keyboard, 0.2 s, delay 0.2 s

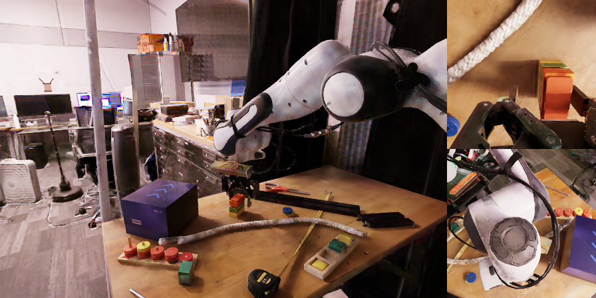R 54 424 840, 2 100 0, -86 1 51, 66. Camera 469, -1 25 97, 100 2 0

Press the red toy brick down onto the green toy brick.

> f1 s1 x46
